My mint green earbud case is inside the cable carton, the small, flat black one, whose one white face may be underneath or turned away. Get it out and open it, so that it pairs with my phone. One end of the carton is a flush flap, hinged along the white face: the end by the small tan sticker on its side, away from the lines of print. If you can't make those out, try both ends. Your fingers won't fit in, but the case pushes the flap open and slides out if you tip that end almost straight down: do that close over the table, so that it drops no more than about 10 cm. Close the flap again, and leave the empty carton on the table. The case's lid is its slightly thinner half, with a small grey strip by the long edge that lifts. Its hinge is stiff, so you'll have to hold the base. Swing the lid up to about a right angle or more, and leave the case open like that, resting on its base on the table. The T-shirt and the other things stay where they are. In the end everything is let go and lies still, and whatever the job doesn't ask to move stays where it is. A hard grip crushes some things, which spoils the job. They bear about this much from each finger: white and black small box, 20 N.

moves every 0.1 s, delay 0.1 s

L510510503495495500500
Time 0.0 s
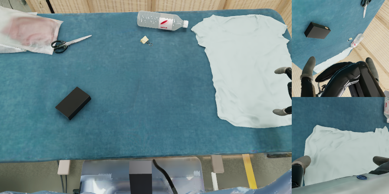C561 R601634324461580546503451587100e622565251 L397625327565556552481446582098e383560248

L521521505491489499500
L522518505492491497500
L521519505492491496500
L523522506490488498500
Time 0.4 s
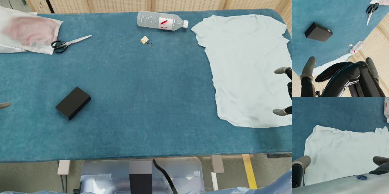C561 R601634324461580546503451587100e622565251 L402632329556563554470455584098e383564250

L523518505492491496500
L523518505493491495500
L523523506491488498500
L524518505492491496500
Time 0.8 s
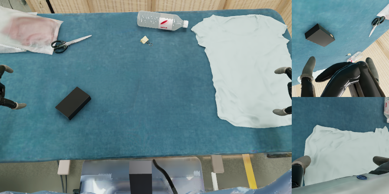C561 R601634324461580546503451587100e622565251 L411641331549569553456467584098e386573255

L524518505492490496500
L523522506491488498500
L526519505493491496500
L524519505492491497500
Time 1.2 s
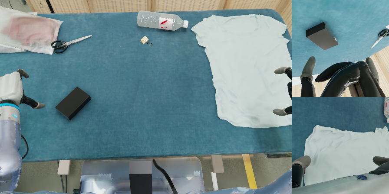C561 R601634324461580546503451587100e622565251 L418647333545573552445476580098e391586262

L524522506490488498500
L524519505492491497500
L523518504493491497500
L520519504492490499500
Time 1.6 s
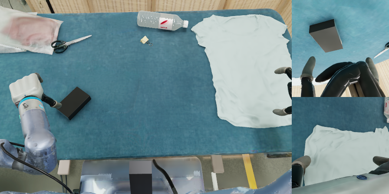C561 R601634324461580546503451587100e622565251 L426655335539578549434486574098e402598271

L524519504492491498500
L515511502495495499500
L512509502496496499500
L510509502496495499500e517510503
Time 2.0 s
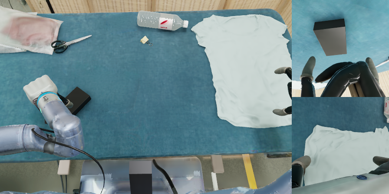C561 R601634324461580546503451587100e622565251 L432661337535581546426494567098e413604277

L512509502496496499500e518509504
L510508501497497499500
L508507501497497500500
L507506501498497500500
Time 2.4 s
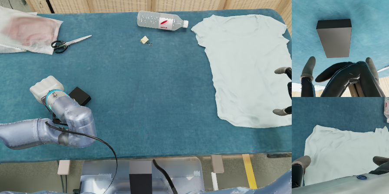C561 R601634324461580546503451587100e622565251 L435664338533584544422497563098e419607280

L507505501498498499500
L507505501497498499500
L506505501498498500500
L505503500
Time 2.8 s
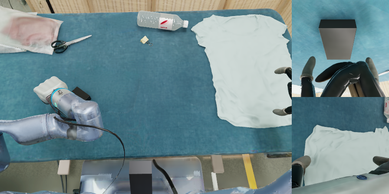C561 R601634324461580546503451587100e622565251 L437666338531585543420499560098e422608281

L503501499e501496506
Le499495506
hold
hold
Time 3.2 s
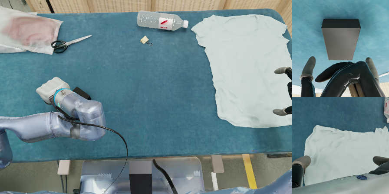C561 R601634324461580546503451587100e622565251 L438666338532585543420500560098e424607283

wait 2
L500503501
L500506501
L501506500
L502507500
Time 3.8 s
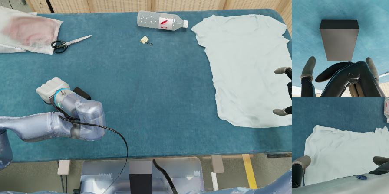C561 R601634324461580546503451587100e622565251 L438667338531585543420499560098e424607283

L501508500e500497504
L501507500e500495506
L500506501
L500506501
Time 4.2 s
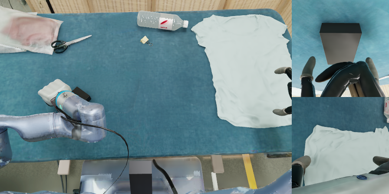C561 R601634324461580546503451587100e622565251 L438670338531585543420500560098e424607284

L501506500
L502507499
L501508500
L501507500e501496506
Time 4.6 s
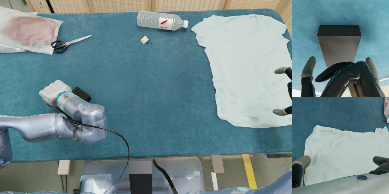C561 R601634324461580546503451587100e622565251 L438673339531585543420499560098e424607284

L501506499e501495507
L500506500
L500506500
L501506500
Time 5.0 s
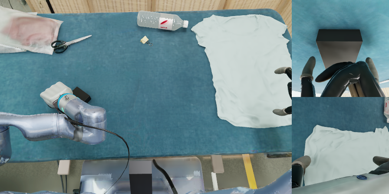C561 R601634324461580546503451587100e622565251 L437675338531585543420499560098e425606285

L502508500
L502507500e502496505
L502504499e501496506
hold
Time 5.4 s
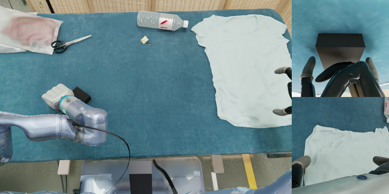C561 R601634324461580546503451587100e622565251 L438677338531585543420500560098e426606286

hold
hold
L500500500500500500492
L500500500500500500492
L500500500500500500484
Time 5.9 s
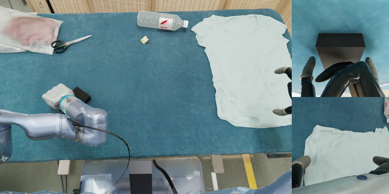C561 R601634324461580546503451587100e622565251 L438677338531585543420500560093e426605286

L500500500500500500484
L500500500500500500484
L500500500500500500484
L500500500500500500484
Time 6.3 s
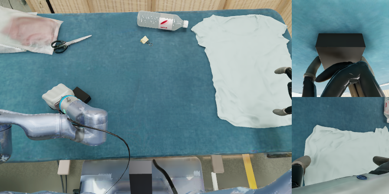C561 R601634324461580546503451587100e622565251 L438677338531585543420500560069e426605286

L500500500500500500484
L500500500500500500492
L500500500500500500492
L500500500500500500492
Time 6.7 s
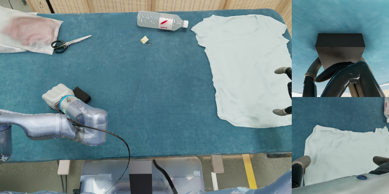C561 R601634324461580546503451587100e622565251 L438677338531585543420500560065e426605286

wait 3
L503490500
L507480500500502500490
L509481501501508503490
L507488501501513506490
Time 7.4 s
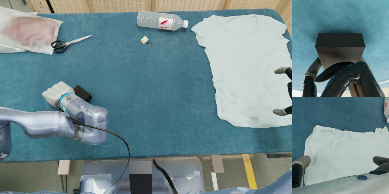C561 R601634324461580546503451587100e622565251 L440673338532585542422499562065e425604287

L508493500501516508490
L508493501502518508490e498490508
L508494501502518508490e498490508
L507493502502518509490
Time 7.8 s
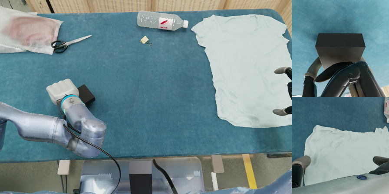C561 R601634324461580546503451587100e622565251 L443670338532588536438491578065e424601290

L509494501502518508490
L509494501501518508490
L509494501501518508490
L509494501502518508490
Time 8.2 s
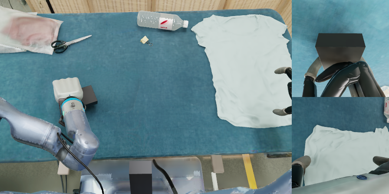C561 R601634324461580546503451587100e622565251 L447668338529591528464483592065e423597292

L509495500502518508490
L509495500502518508490
L509495501502518508490
L509495501501518508490
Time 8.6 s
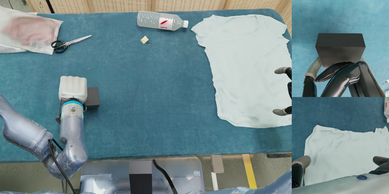C561 R601634324461580546503451587100e622565251 L450666338525594524490478597065e422593295

L509495501501519508490
L509495501502519508490e495488505
L508495500502518508490e496489504
L509496500501518508490
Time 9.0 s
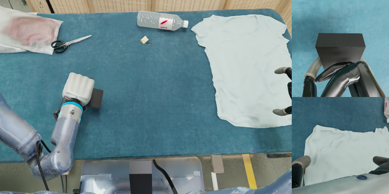C561 R601634324461580546503451587100e622565251 L453665339520596520514477596065e422589297

L509496501501518508490
L509496501502518508490
L509496500502518508490
L509497500502518508490
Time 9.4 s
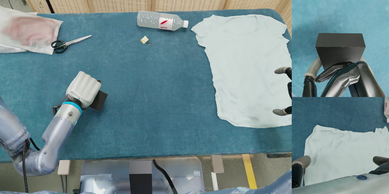C561 R601634324461580546503451587100e622565251 L456664338514598517540479589065e422583300

L509496501502518508490
L509496501502518508490
L509495501502518508490
L508495501502518508490
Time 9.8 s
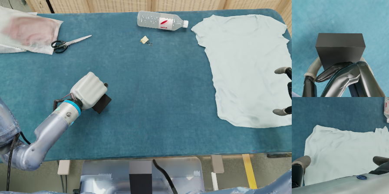C561 R601634324461580546503451587100e622565251 L460663338507599516563483576065e423577303

L509495501502518508490
L509495501502518508490
L509496501501517508490
L507496501501516507490
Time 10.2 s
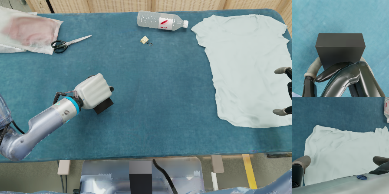C561 R601634324461580546503451587100e622565251 L463661338500599517581491558065e426570305

L506496501501512505490
L506496501502512505490
L507496501502514506490
L506497501501511505490
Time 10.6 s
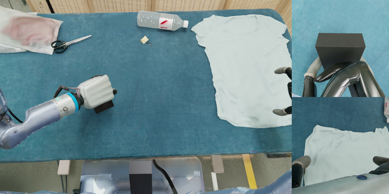C561 R601634324461580546503451587100e622565251 L465660338494598519592498539065e429564307

L503498501501505503490
hold
hold
hold
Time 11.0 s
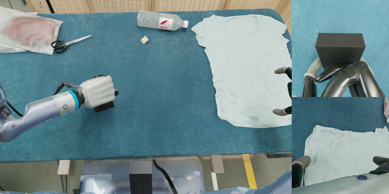C561 R601634324461580546503451587100e622565251 L466660339493598520594500535065e430562307

hold
L502498495506501502490
L503496491512501504490
L505497486513499503490
L505497487513498503490
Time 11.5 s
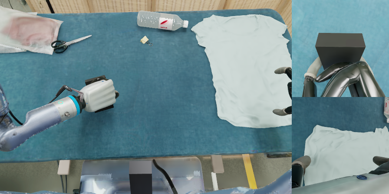C561 R601634324461580546503451587100e622565251 L467658337488594532594501533065e430567307

L505497487513499503490
L505497488513499503490
L505498488512499503490
L505498489512499503490
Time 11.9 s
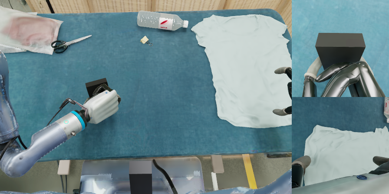C561 R601634324461580546503451587100e622565251 L468656333481584550594501534065e430579305

L504498491510499502490
L503499492507499501490
L502499496504500500490
L501500498502500500490
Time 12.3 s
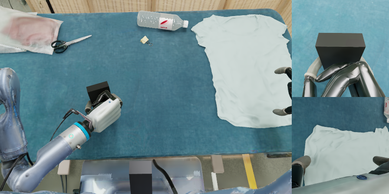C561 R601634324461580546503451587100e622565251 L469655330478576561594500534065e431588301

hold
hold
L499500502
L498500505
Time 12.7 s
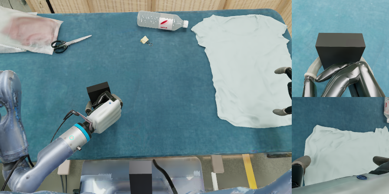C561 R601634324461580546503451587100e622565251 L469655330477575562594500534065e432589301

L496499511
L495498515
L494498516
L496498513
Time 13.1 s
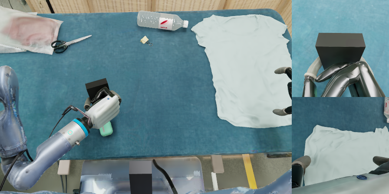C561 R601634324461580546503451587100e622565251 L468655335478576561594500534065e431586302

L496498511
L498499507
L498499506
L498499506
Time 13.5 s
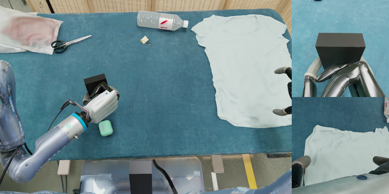C561 R601634324461580546503451587100e622565251 L467655337477576561594500534065e431584303

L497499508
L497499508
L498499507
L499499504
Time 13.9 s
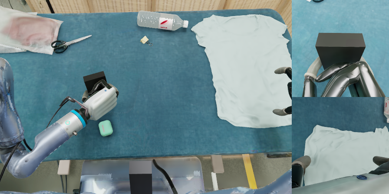C561 R601634324461580546503451587100e622565251 L466654340478576561594500534065e430583303

hold
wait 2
L500501503
L499503505
L499503505
